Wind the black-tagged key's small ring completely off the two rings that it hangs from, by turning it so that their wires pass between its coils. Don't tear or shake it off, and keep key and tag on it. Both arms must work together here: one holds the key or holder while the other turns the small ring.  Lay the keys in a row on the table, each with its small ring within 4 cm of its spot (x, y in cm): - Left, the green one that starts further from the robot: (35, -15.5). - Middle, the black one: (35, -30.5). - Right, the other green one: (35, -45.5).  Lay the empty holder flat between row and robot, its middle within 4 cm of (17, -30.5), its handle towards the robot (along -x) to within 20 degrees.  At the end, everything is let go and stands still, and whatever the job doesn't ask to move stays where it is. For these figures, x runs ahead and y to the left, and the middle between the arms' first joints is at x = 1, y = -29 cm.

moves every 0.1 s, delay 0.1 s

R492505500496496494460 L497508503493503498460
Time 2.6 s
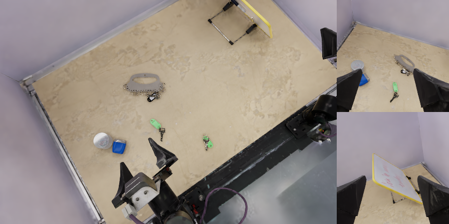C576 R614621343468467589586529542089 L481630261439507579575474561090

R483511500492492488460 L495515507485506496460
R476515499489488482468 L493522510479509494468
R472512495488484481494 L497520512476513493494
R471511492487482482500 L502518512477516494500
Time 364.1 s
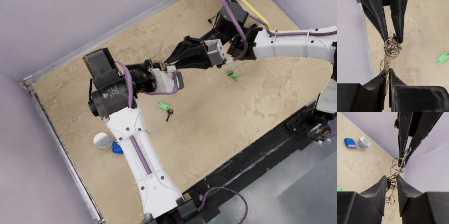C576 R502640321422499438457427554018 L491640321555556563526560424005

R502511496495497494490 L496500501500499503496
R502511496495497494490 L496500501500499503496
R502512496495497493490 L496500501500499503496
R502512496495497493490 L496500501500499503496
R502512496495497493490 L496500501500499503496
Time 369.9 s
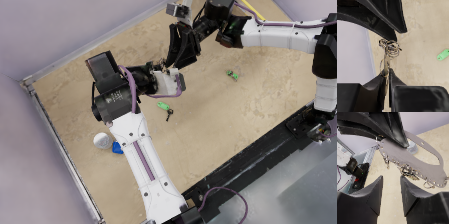C576 R502642322424501435443547568030 L490641320550558565524562426005

R520501515 L498492496514496525496
R517497511 L494485497517495528496
R513493504 L490484500519494529496
R509490497501498502500 L488487501519494530496
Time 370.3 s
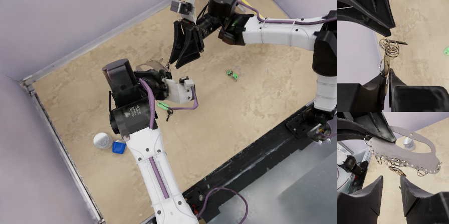C576 R505645327423502437445549568030 L493642319541559570515571431005

R508490495501497501500 L487488502518494530496
R508490495 L486486503519493531496
R507490495 L486483502519493531496
R507490496 L486482501520492530496
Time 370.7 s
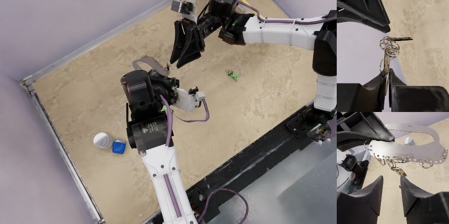C576 R506645327423501436444548567030 L493642318524556579496582443005

R505491497 L485480501522492529496
R504493498 L485479501524491526496
R502497500 L486479501526491524496
R500502501 L487476501528491520496
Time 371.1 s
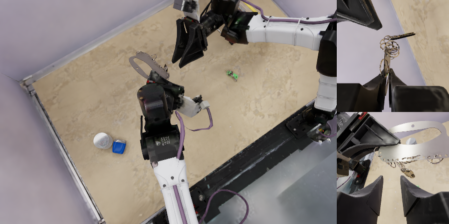C576 R507642326424501435442547567030 L493643318511548587480587455005

R499504501 L488473501531491517496
R499503501 L488470500533491514496
R499503501 L489468499535491513496
R499503501 L491465499536493512496
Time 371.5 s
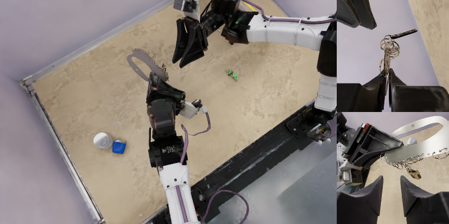C576 R507642326425501434443547567030 L492645318503531595471591471005

R499503502 L492466499536495511496
R499502501 L493469498535497510496
R499502502 L495471495535499510496
R499502501 L496469493534501509496
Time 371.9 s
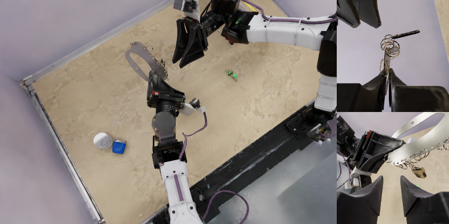C576 R507642326425501434443547567030 L492644320501508600466594492005

R499502501 L498466491534502508496
R499502501 L496465488528501503496
R499502501 L496467486523501499496
R499502501 L495472485513500492496
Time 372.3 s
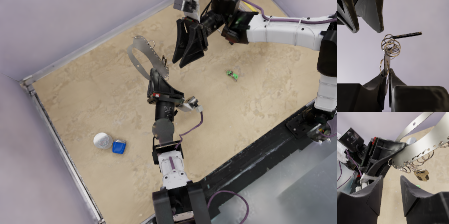C576 R507642326425501434443547567030 L493644321506488599463592513005

R499502501 L493480487504499487496
R499502501 L492491489495499482496
R500502501 L491495490490499479496
R500502500 L491501493487499478496
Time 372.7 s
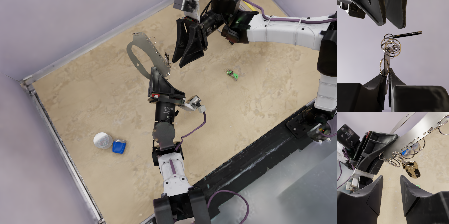C576 R507642326424501434443547567030 L494638319508483598473595518005

L490509497483499477496
L490511500482498476496
L490511499481498476496
L490508497487497482496
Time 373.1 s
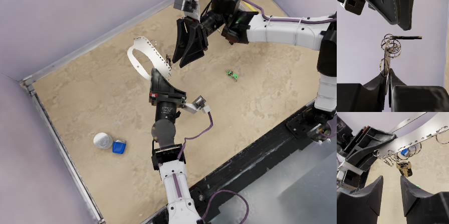C576 R508642326424501435443547567030 L494638319508496600493600505004

L490507496491497489496
L490506496495496494496
L490501497498496497496
L490494497501496499496
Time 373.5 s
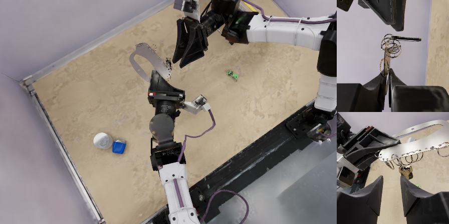C576 R508642326424501435443548567030 L494642319509506599505600494004

L490490497503496500496
L491489497503496500496
L494489498503497500496
L496491498503498501496
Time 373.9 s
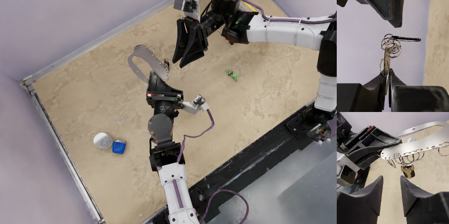C576 R508642326424501435443547567030 L493642318508506600506600493004

L497495499
L498499500
hold
hold
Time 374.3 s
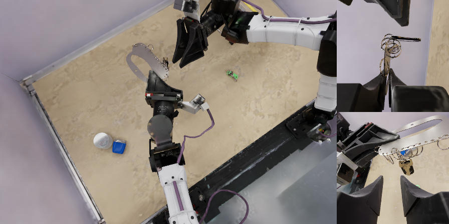C576 R507642326424501435443547567030 L492640318507505600506600495004

hold
hold
hold
hold
hold
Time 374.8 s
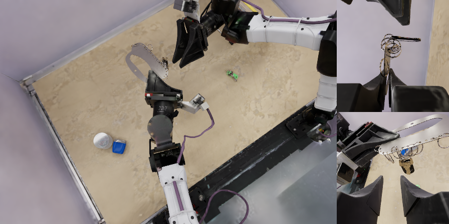C576 R507642326424501435443547567030 L492640318506504600506600495004

hold
L501502500
L501503500
L500503500
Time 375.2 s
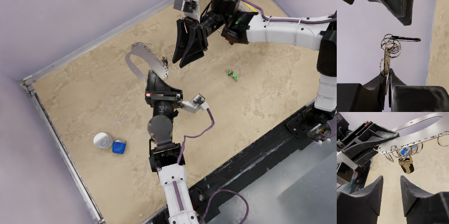C576 R507642326424501435443547567030 L492639318506503600506600496004

L500503500
L501503500
L500503500
R497496502506501505500 L500503500
R495492504511501510500 L500503500
R494488505517501515500 L500503500
R492483506520501517500 L500503500
R491479507521502519500 L500502500
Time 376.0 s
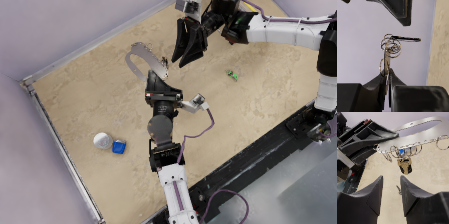C576 R507643327424501435440538570030 L492639318506503600506600496004

R490474508522502520500 L500502500
R490473506520502518500
R490473503518502516500
R490476499514502512500
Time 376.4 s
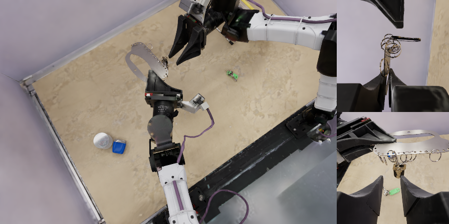C576 R505641329424501435436519575030 L492640318506504600506600496004

R490479494510502509500
R491480490506501506500
R493480487504501505500
R497480488503501505500
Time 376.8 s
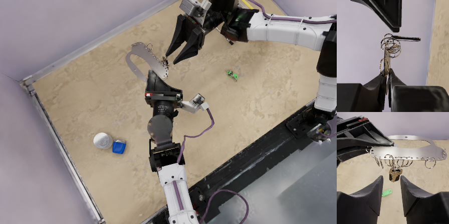C576 R503640329423502436436507577030 L492640318506504600506600496004

R500480490503501504500
R503480489503501504500
R505480488503501504500
R506479486503501504500
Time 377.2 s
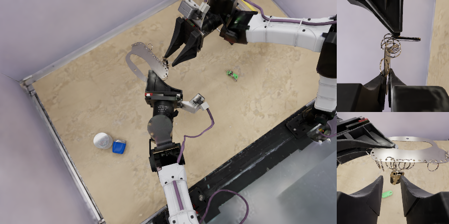C576 R502641327423502436436507577030 L492640318506504600506600496004

R507475485504501505500
R506474488504501506500
R504474491504500506500
R502476493504500506500
